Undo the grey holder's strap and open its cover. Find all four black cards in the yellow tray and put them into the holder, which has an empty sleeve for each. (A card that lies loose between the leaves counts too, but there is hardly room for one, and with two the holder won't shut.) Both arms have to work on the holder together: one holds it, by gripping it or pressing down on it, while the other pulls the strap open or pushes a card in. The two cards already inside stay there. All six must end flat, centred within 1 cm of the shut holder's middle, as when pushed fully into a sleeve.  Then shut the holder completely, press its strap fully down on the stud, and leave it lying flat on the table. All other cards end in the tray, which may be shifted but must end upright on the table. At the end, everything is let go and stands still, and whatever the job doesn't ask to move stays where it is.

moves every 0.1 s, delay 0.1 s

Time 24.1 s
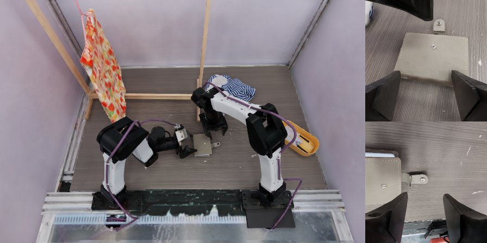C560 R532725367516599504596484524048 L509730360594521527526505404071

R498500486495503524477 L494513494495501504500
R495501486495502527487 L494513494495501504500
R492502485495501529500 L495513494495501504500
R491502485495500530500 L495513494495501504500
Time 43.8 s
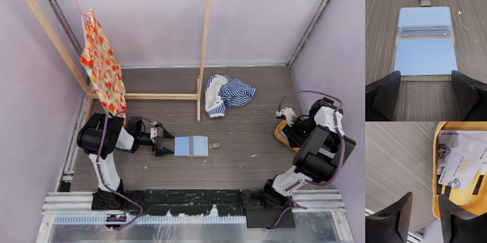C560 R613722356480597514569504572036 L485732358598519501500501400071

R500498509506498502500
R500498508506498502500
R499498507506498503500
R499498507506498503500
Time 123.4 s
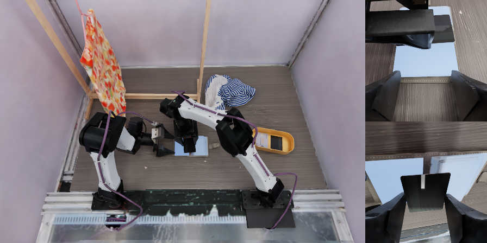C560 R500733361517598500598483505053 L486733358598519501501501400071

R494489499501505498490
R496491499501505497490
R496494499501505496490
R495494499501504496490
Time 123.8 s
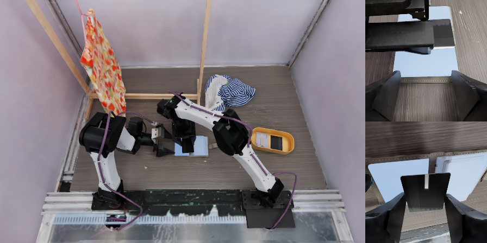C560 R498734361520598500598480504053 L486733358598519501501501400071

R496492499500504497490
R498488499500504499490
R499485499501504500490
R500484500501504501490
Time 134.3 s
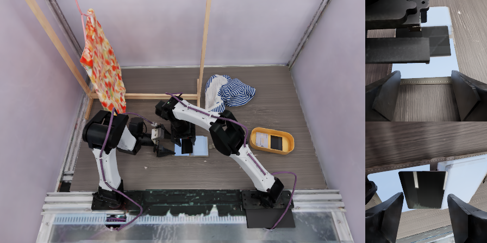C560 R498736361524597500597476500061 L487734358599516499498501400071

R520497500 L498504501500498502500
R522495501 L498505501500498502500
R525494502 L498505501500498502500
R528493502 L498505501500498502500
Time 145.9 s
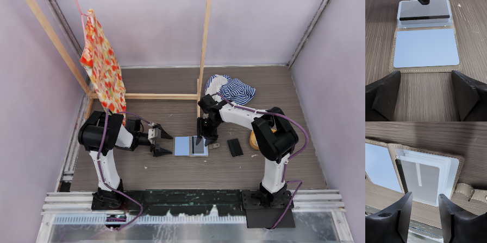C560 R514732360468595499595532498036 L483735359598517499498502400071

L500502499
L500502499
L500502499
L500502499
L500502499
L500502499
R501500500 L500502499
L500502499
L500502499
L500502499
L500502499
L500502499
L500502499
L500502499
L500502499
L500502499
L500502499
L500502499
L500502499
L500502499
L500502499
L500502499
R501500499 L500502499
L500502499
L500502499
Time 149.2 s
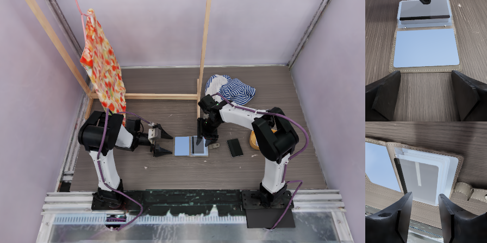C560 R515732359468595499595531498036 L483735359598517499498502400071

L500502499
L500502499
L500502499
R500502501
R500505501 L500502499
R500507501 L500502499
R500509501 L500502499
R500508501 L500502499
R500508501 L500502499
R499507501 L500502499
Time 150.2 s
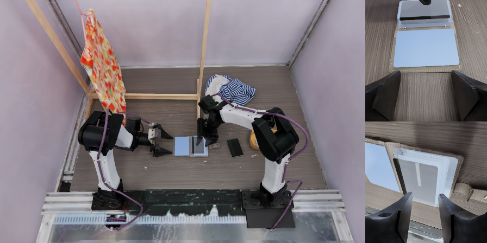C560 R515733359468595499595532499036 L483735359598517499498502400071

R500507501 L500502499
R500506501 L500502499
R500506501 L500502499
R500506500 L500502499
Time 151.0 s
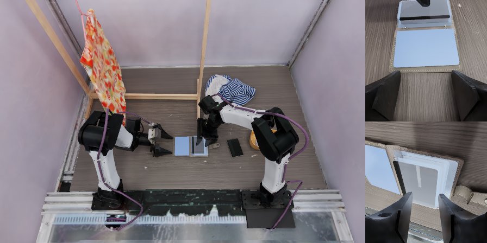C560 R515733360468595500595532499036 L483735359598517499498502400071

R500503499 L500502499
R500503499 L500502499
R500503499
R500503499 L500502499
R500502499 L500502499
R500502499 L500502499
R500502499 L500502499
hold
L500502499
L500502499
hold
L500502499
R498500499 L500502499
R496499499 L500502499
R494497499 L500502499
R493496499 L500502499
R492491500 L500502499
R490486500 L500502499
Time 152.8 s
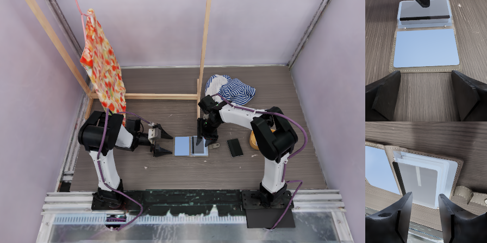C560 R515734360468595499595532498036 L483735359598517499498502400071

R487481500
R484476500 L500502499
R482472500
R481471501 L500502499
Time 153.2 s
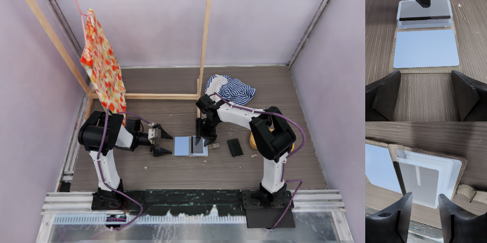C560 R513732360471596498596529499037 L483735359598517499498502400071

R477472501502502502500 L500502499
R473473502502502503500 L500502499
R469476502502502504500 L500502499
R466477502502502505500 L500502499
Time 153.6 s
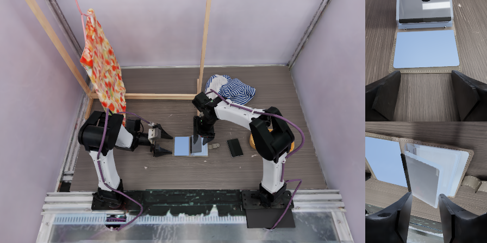C560 R511728360474597498597526499037 L483735359598517499498502400071

R463479502502502507500 L500502499
R459481503502501508500 L500502499
R455482503502501510500 L500502499
R451484503503501511500 L500502499
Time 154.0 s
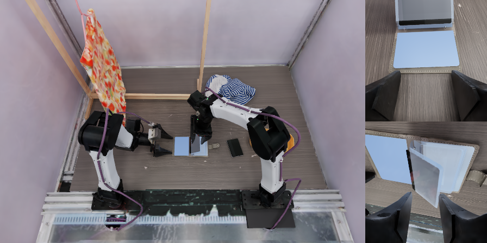C560 R509726360479598497598521499038 L483735359598517499498502400071

R448486503503501512500 L500502499
R445488503504501513500 L500502499
R442492504503501514500 L500502499
R441497504503501514500 L500502499
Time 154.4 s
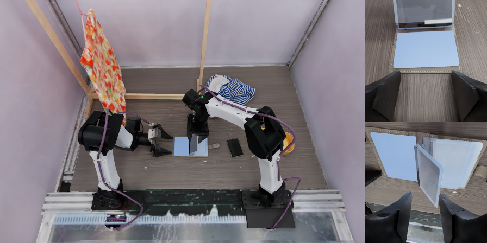C560 R506724360481598497598519499038 L483735359598517499498502400071

R445505504503501513500 L500502499
R456514504502501511500 L500502499
R479519501501502505500 L500502499
R492510503501503505500 L500502499
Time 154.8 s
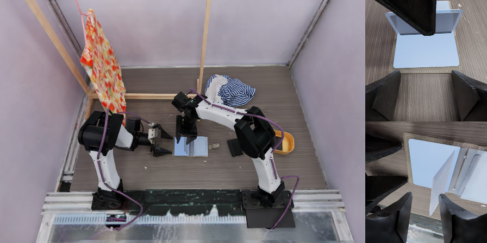C560 R492728359473596498596527501038 L483735359598518499498502400071

R498505503502503505500 L500502499
R500506503502503505500 L500502499
R500505504502503505500 L500502499
R499504505502502504500
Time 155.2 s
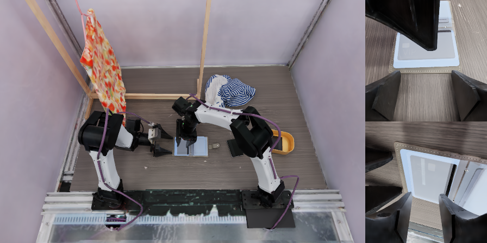C560 R493734359473596498596527500038 L483735359598518499498502400071

R497501505502502504500 L500502499
R497503504503501503500 L500502499
R496503504503502503500 L500502499
R496503504503501502500 L500502499
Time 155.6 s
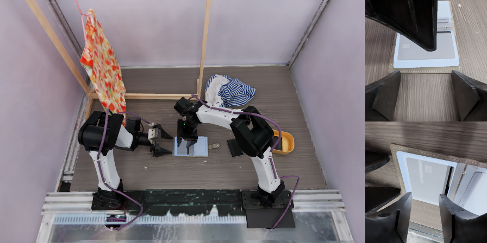C560 R493735359471596496596529499038 L483735359598518499498502400071

R496503504503501502500 L500502499
R496503504503501502500 L500502499
R497503504503501502500 L500502499
R496503504503501502500 L500502499
R497499504503501502500 L500502499
R497494504503501502500 L500502499
R497488504503501502500 L500502499
R497483504503501502500 L500502499
R498479504503501502500 L500502499
R498474504503501502500 L500502499
R507471502503502497523 L500502499
R517468501503503493523 L500502499
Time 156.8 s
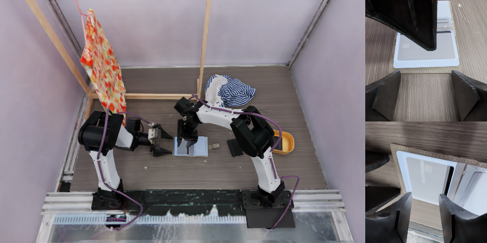C560 R493735359470595496596529499040 L483735359598518499498502400071

R530463500503504487518 L500502499
R540459499503505483500
R533459501504504487500 L500502499
R539460502505505488500 L500502499
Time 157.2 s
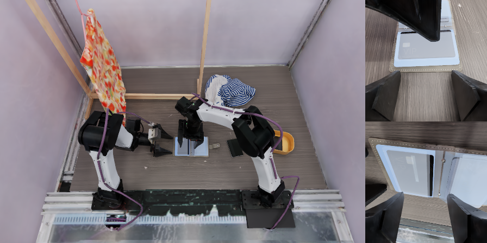C560 R500733357483598495598517497060 L483735359598518499498502400071

R544463501504505489500 L500502499
R544466500504504489500 L500502499
R550470499503504491500 L500502499
R553476497503503492500 L500502499
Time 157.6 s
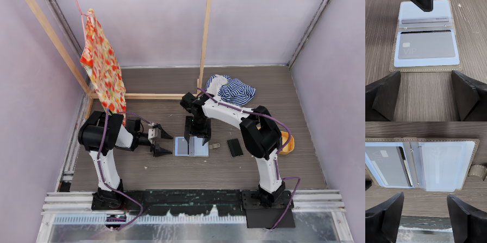C560 R508728359491600497599509493060 L483735359598518499498502400071

R556479495502502493500 L500502499
R556480497503502495500 L500502499
R555480499503501497500 L500502499
R554482499504500498500
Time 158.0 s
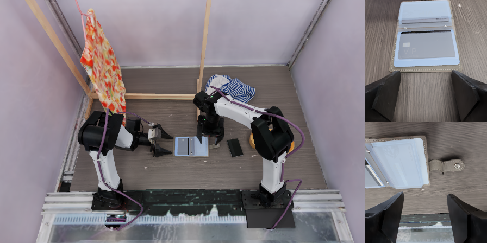C560 R522726358498600496599502489060 L483735359598518499498502400071

R540483500504499499500 L500502499
R539484500504498500500 L500502499
R539485501504498500500
R547486500504499500500 L500502499
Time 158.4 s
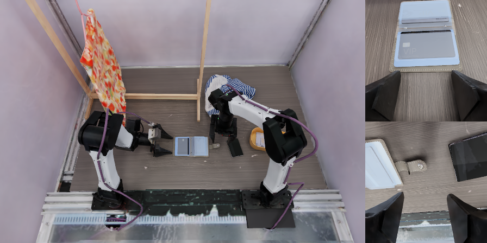C560 R536724359499600496599500486060 L483735359598518499498502400071

R538486501504500500500 L500502499
R537486501505499500500 L500502499
R538487501505498500500 L500502499
R543488499504498500500 L500502499
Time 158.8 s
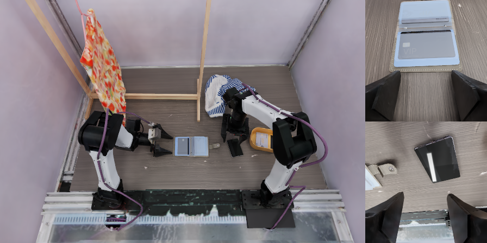C560 R548724359499600495599500484060 L483735359598518499498502400071

R538487501504499500500 L500502499
R532487501505498500500 L500502499
R526488500505497499500 L500502499
R524489498504498499500 L500502499
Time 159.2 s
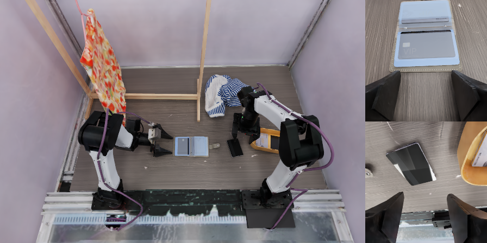C560 R560724359498600496598501483060 L483735359598518499498502400071

R523488499504499499500 L500502499
R520488500504499499500 L500502499
R516488499504498499500 L500502499
R514488499504498499500 L500502499
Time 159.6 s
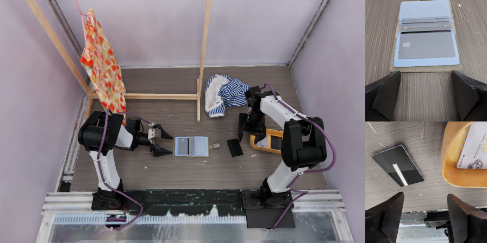C560 R566724359498600496598501483060 L483735359598518499498502400071

R513489498504499499500
R513489498504499499500 L500502499
R513489498504499499500 L500502499
R510488499504499499500 L500502499
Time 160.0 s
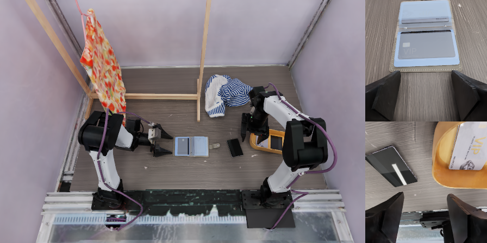C560 R568724359498600496599501483060 L483735359598518499498502400071

R507488499504499499500 L500502499
R505488499504499499500 L500502499
R504488499504500499500 L500502499
R504488499504500499500
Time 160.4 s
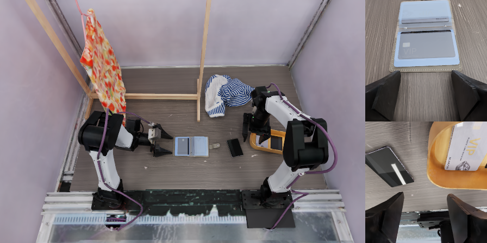C560 R570724359498600496599502484060 L483735359598518499498502400071

R503490499503500499500
R503494498 L500502499
R502499497 L500502499
R501501497 L500502499
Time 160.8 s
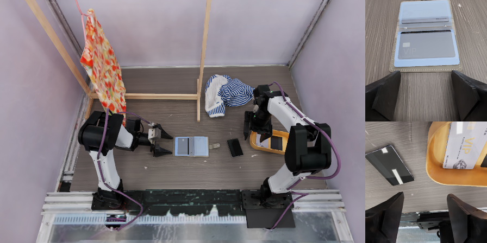C560 R571721360498600501599502484060 L483735359598518499498502400071

R501501497 L500502499
R500501497
R500501498 L500502499
L500502499
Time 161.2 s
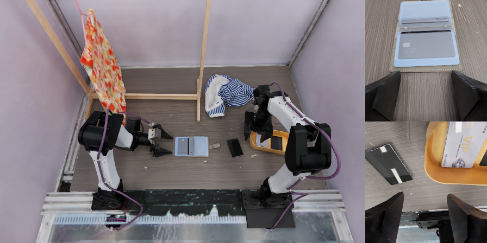C560 R571720360499600500599501484060 L483735359598518499498502400071

L500502499
L500502499
L500502499
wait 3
L500502499
R514501501
R529501501500502500500 L500502499
R543501501 L500502499
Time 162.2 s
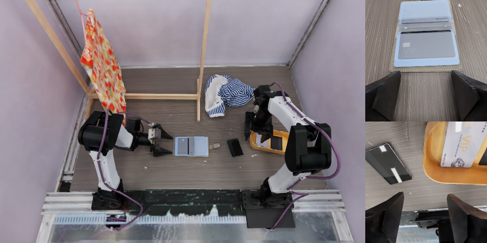C560 R573721359499600500599501483060 L483735359598518499498502400071

R534501500 L500502499
R532501500500498500500 L500502499
R532501501500497500500 L500502499
R536501502 L500502499
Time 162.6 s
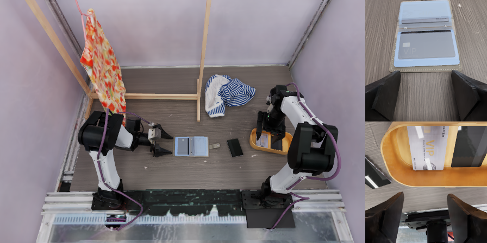C560 R585721359499600499598501479060 L483735359598518499498502400071

R532499504 L500502499
R526498507502497500500 L500502499
R521497510503497499500 L500502499
R520497511504497499500 L500502499
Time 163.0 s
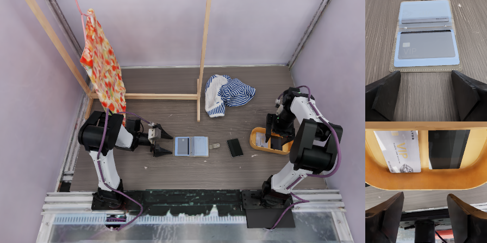C560 R594723357498600496597501477060 L483735359598518499498502400071

R519497510504498499500 L500502499
R517497511504498499500 L500502499
R513496513504498499500 L500502499
R511498513504499499500 L500502499
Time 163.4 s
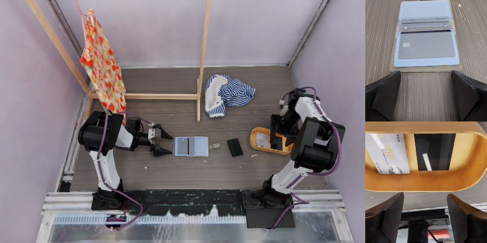C560 R599723357497600495598501478060 L483735359598518499498502400071

R510499513505499499500 L500502499
R510501512505499499500
R510501513505499498500 L500502499
R508501513505499498500
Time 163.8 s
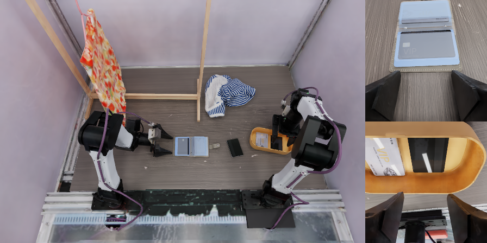C560 R601724357497600495598502478060 L483735359598518499498502400071

R506500512504499499500 L500502499
R505498511504499499500 L500502499
R504498510504500499500 L500502499
R503497511504500499500
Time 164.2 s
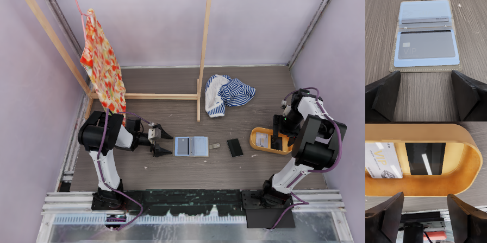C560 R602725357497600495598502479060 L483735359598518499498502400071

R503497511504500499500 L500502499
R503497511504500499500 L500502499
R503497509504500499500
R502498507 L500502499
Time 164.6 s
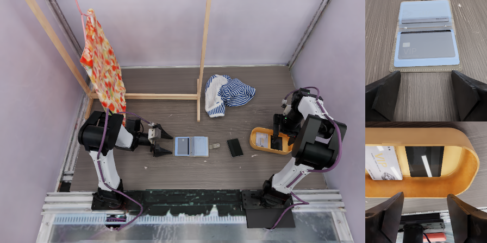C560 R602725359498600497598501479060 L483735359598518499498502400071

R500499503 L500502499
L500502499
L500502499
L500502499
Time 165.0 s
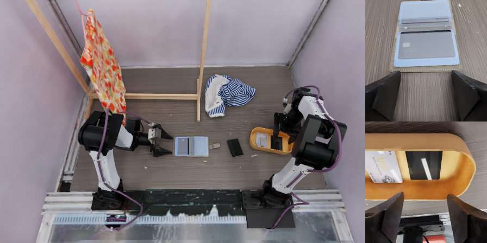C560 R603724360499600499598501479060 L483735359598518499498502400071

L500502499
R499500500 L500502499
R498501501500499500500 L500502499
R497502501 L500502499
R497504501 L500502499
R497507501 L500502499
R497509500 L500502499
R497514498 L500502499
R496519497 L500502499
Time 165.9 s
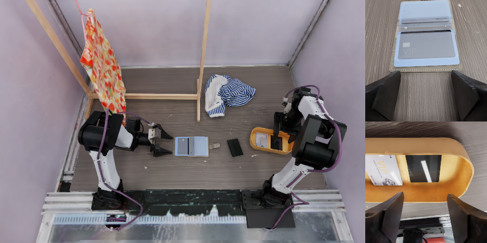C560 R603725361499600501598501479060 L483735359598518499498502400071

R495526494497499501500
R495528493497499501500 L500502499
R495526493497499501500 L500502499
R496522495 L500502499
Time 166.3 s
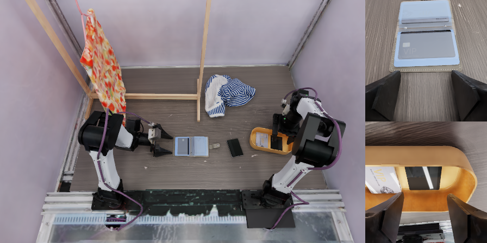C560 R603729361499600501598501479060 L483735359598518499498502400071

R496519496 L500502499
R496519495 L500502499
R495518493497499501500 L500502499
R495518493497499501500
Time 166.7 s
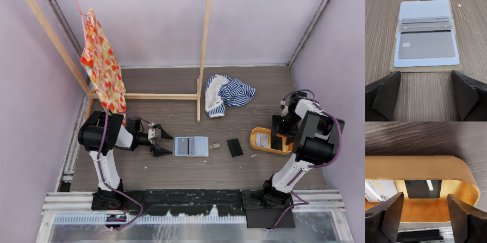C560 R604733362500600502598501479060 L483735359598518499498502400071

R495518493497499501500 L500502499
R495516493497499501500 L500502499
R495513492497499501500
R495510492497499501500 L500502499
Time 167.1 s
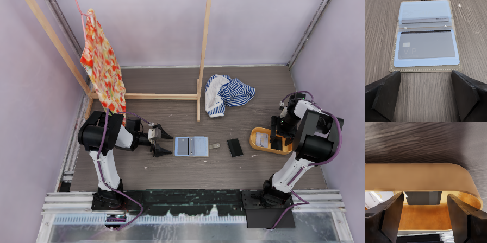C560 R604736363500600502598501479060 L483735359598518499498502400071

R494509491496499501500 L500502499
R494509490496499502500 L500502499
R494509490496499502500 L500502499
R494507491496499501500 L500502499
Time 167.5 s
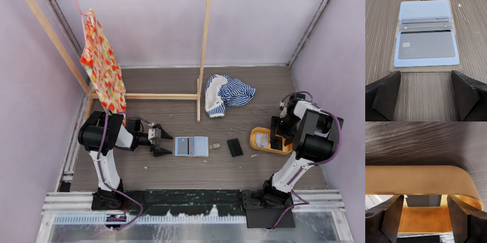C560 R604737362500600502598501479060 L483735359598518499498502400071

R496504494 L500502499
R497502497 L500502499
R499501498 L500502499
R499501498 L500502499
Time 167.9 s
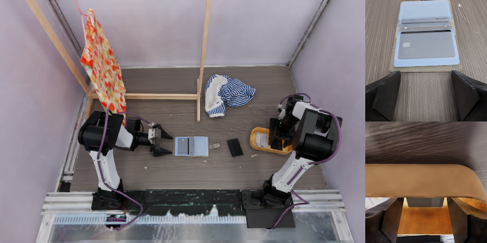C560 R603738361499600500598501480060 L483735359598518499498502400071

R500501498 L500502499
R499501498 L500502499
R500501498 L500502499
R499501498 L500502499
R499501498 L500502499
R500501498 L500502499
R500501498
R500501498 L500502499
R500501498500500501484 L500502499
R500501498500500501484 L500502499
R500501498500500500487 L500502499
R500501499500500500492 L500502499
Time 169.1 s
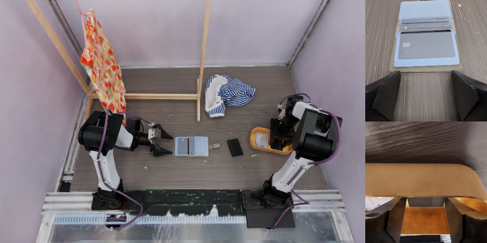C560 R602738361499600499598501480053 L483735359598518499498502400071

R500501499500500500492 L500502499
R500501499500500500492 L500502499
L500502499
L500502499
L500502499
L500502499
L500502499
L500502499
L500502499
L500502499
L500502499
hold
L500502499
L500502499
L500502499
R500495499 L500502499
R500489500
R500479500 L500502499
R501469502
R500457502 L500502499
R500447508504500499490 L500502499
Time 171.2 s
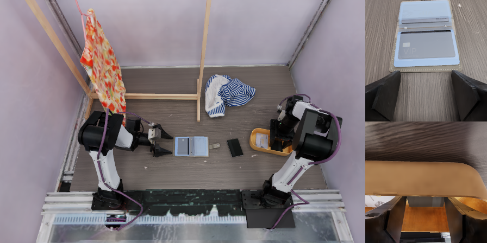C560 R602737359498600496598501480053 L483735359598518499498502400071

R490447510505500498490 L500502499
R479451509506499498490 L500502499
R466463506505499498490 L500502499
R459472504504500497490 L500502499
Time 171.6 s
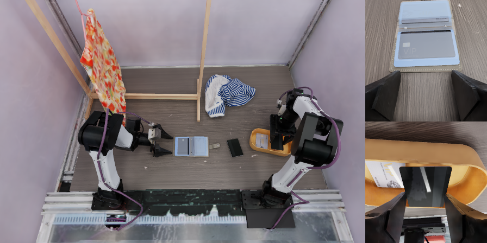C560 R599728360498600496598501482053 L483735359598518499498502400071

R462478505505502497490 L500502499
R461484503504503497490 L500502499
R461487501504504497490 L500502499
R458489501504504497490 L500502499
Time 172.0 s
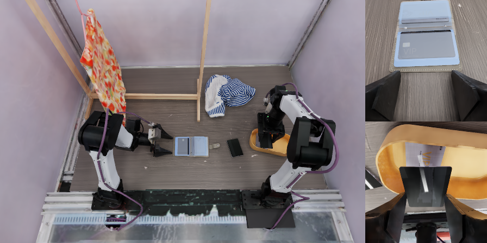C560 R584724360499600496599500488053 L483735359598518499498502400071

R470488502504504497490 L500502499
R470488504505505497490 L500502499
R469488504505505497490
R462489504505504497490 L500502499
